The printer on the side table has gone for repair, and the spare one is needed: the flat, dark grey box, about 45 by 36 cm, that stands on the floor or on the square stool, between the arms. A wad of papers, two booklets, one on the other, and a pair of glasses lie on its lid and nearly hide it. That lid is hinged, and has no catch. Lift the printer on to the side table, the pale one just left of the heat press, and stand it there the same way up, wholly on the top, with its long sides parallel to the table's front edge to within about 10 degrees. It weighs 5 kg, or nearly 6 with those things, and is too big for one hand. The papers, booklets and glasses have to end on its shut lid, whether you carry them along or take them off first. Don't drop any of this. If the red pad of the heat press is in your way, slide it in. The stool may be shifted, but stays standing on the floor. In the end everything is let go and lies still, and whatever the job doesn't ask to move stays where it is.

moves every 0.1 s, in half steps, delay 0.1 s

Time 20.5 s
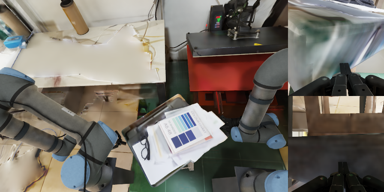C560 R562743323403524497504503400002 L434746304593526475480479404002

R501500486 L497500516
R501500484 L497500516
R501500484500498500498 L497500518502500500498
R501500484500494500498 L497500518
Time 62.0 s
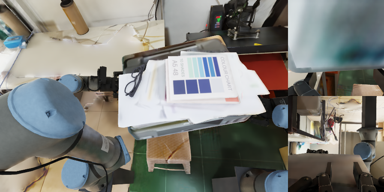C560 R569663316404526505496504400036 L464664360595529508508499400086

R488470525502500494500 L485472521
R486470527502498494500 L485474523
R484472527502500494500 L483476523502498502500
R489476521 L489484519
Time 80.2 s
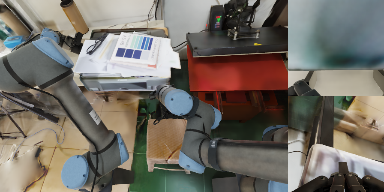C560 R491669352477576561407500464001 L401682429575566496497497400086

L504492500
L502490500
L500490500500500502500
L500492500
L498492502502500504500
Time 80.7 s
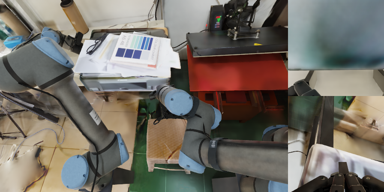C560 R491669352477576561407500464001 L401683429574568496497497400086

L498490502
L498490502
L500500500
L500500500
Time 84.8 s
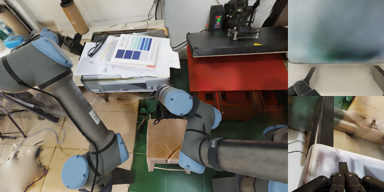C560 R491669352477576561407500464001 L397684429573568496497497400087

L500500500
L508504500
L510504501
L508504500
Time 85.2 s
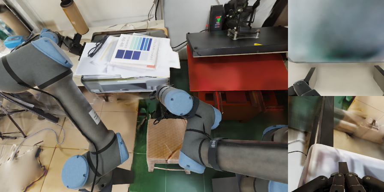C560 R491669352477576561407500464001 L397684429573569497498498400087

L510504499
L512504501
L512504499
L514504503
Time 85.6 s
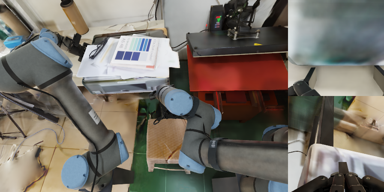C560 R491669352477576561407500464001 L396684429573568497498497400087

L514506503
L514506503
L512502501
L514506503
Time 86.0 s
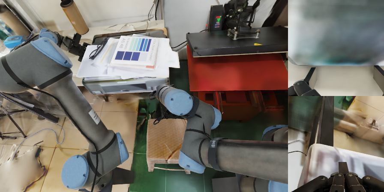C560 R491669352477576561407500464001 L397684429573569497498497400087

L514502501
L512504503
L514504501
L514504503
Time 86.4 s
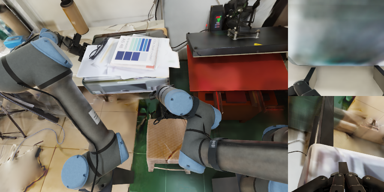C560 R491669352477576561407500464001 L396684429573569497498497400087

L516506501
L516504503
L514504499
L512504501
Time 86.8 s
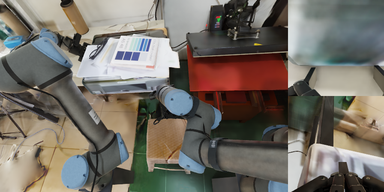C560 R491669352477576561407500464001 L396684429573568497499497400087

L518508501
L518506501
L514504499
L514504499
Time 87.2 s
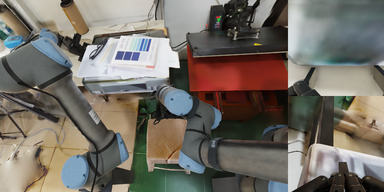C560 R491669352477576561407500464001 L396684429573569497498497400087

L514504499
L514504499
L514504499
L514504499
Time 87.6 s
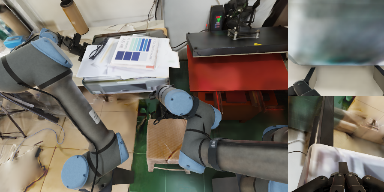C560 R491669352477576561407500464001 L396684429573569497499497400087

L516506499
L514504499
L514504497
L514504497
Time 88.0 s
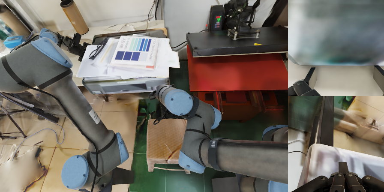C560 R491669352477576561407500464001 L396684429573568497499497400087

L516510499
L510502499
L514506499
L514504499
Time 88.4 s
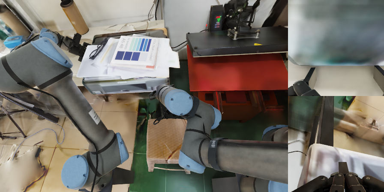C560 R491669352477576561407500464001 L397684429573569497498497400087

L512504501
L516506499
L512504501
L514504499
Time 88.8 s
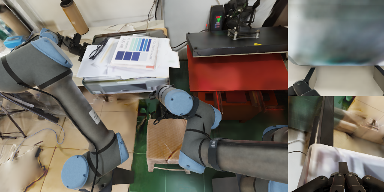C560 R491669352477576561407500464001 L396684429573568497499497400087

L514504501
L514504501
L514506501
L514504499
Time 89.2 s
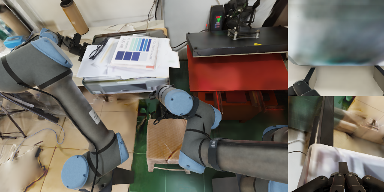C560 R491669352477576561407500464001 L397684429573568497499497400087

L514506501
L512504499
L514504501
L512504499
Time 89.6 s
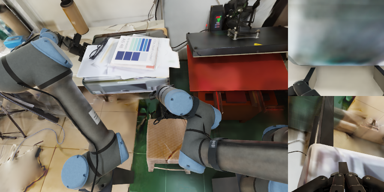C560 R491669352477576561407500464001 L397684429573569497499497400087

L512504499
L512502499
L512504499
L510502499
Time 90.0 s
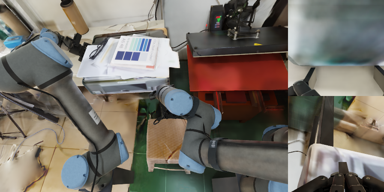C560 R491669352477576561407500464001 L397684429573569497498497400087

L514506497
L510502499
L514504499
L512504497
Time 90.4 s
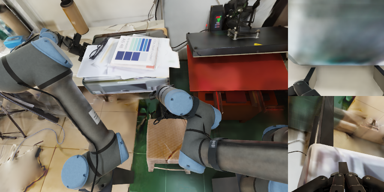C560 R491669352477576561407500464001 L396684429573568497499497400087

L514506499
L512504499
L514506499
L514504499
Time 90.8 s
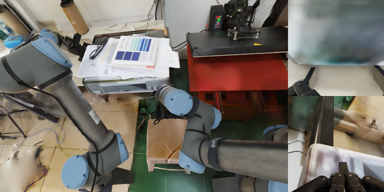C560 R491669352477576561407500464001 L396684429573568497499497400087

L514504499
L512504499
L512504499
L514504497
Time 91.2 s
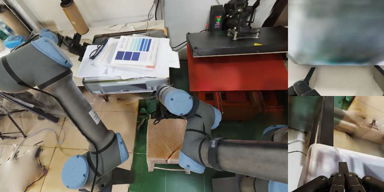C560 R491669352477576561407500464001 L397684429573569497498497400087

L512502497
L512504499
L516508499
L514506499
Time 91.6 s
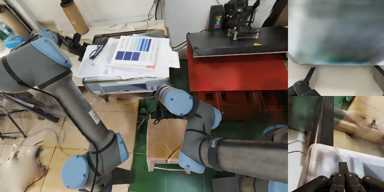C560 R491669352477576561407500464001 L397684429573568497499497400087

L510502499
L514506499
L510502499
L512504499
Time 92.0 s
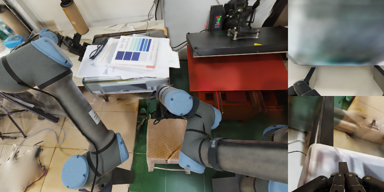C560 R491669352477576561407500464001 L397684429573569497498497400087

L512504497
L514506499
L512504499
L514506499
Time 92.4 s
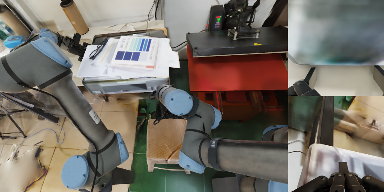C560 R491669352477576561407500464001 L396684429573568497499497400087

L512504499
L514504499
L512504499
L512504499
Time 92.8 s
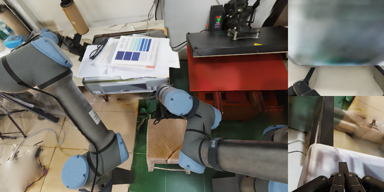C560 R491669352477576561407500464001 L397684429573569497498497400087

L512504499
L510502499
L514506499
L512504499
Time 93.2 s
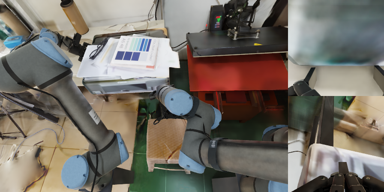C560 R491669352477576561407500464001 L397684429573568497499497400087

L512504499
L510502497
L512504497
L510502497
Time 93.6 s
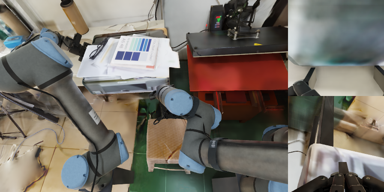C560 R491669352477576561407500464001 L397684429573569497498498400087

L512504497
L512504497
L510502497
L512504497
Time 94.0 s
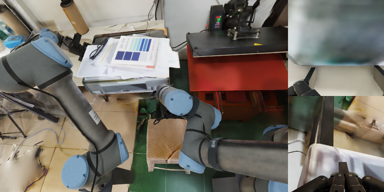C560 R491669352477576561407500464001 L397684429573569497498498400087

L510502497
L514504495
L514504495
L512504497
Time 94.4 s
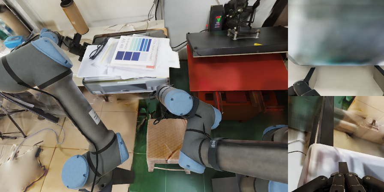C560 R491669352477576561407500464001 L397684429573569497498497400087

L512504495
L508494496
L506488496
L500478498
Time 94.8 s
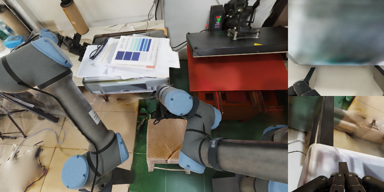C560 R491669352477576561407500464001 L396684429573568497499497400087

L494470498
L484466501
L484476501
L482476499
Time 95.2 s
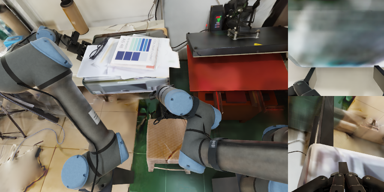C560 R491669352477576561407500464001 L395680429573568496498497400087

L482478495
L476472495
L476472493
L482478497
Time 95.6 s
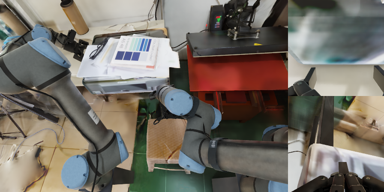C560 R491669352477576561407500464001 L392676428573568496498497400087

L482480493
L481482489
L475476484
L483480489
